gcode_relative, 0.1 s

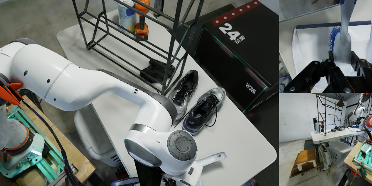R 298 -570 127, -3 2 -100, 54 84 0, 36. Camera 134 -605 947, 37 34 -86, 68 -74 0

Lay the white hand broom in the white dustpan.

G91 G1 X1.9 Y-1.5 Z-6.8 A0.0 B0.0 C0.5 S0.0
